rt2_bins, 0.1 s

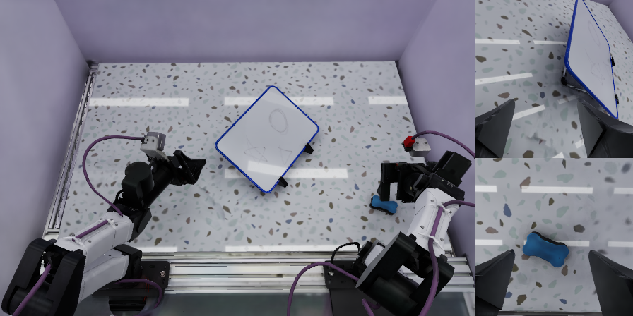R 210 -408 91, 63 2 -78, 3 -100 0, 88. L 281 150 127, 85 -50 -19, -36 -80 48, 72. Camera -185 28 969, 49 0 -87, 0 -100 0

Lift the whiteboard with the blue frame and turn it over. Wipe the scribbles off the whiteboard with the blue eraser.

0 128 128 128 128 127 127 0 127 125 128 126 129 125 48
